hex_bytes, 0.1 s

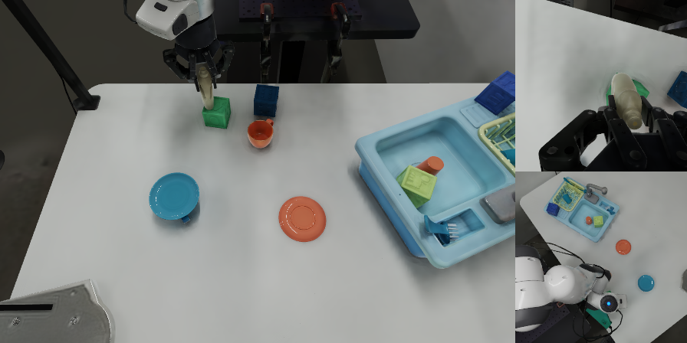R -113 452 450, -1 100 0, 97 1 24, 34. Camera 558, 0 89 46, 100 0 0

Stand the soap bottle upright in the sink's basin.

8008008007F87F7800ACA
